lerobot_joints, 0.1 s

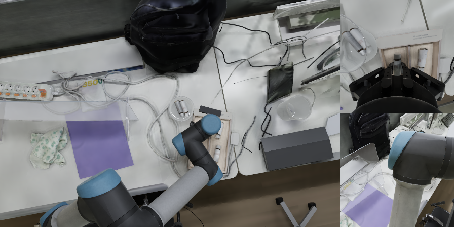R joints -247 -48 89 -131 -90 -41, 572 391 38, 0 0 -100, 90 -43 0, 21. Camera 410 351 1370, 2 10 -99, 98 -19 0
{"j1.pos": -246.8, "j2.pos": -47.6, "j3.pos": 89.0, "j4.pos": -131.3, "j5.pos": -90.0, "j6.pos": -41.2, "grip.pos": 25}

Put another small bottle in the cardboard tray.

{"j1.pos": -246.8, "j2.pos": -47.3, "j3.pos": 89.0, "j4.pos": -131.5, "j5.pos": -89.9, "j6.pos": -41.2, "grip.pos": 1}
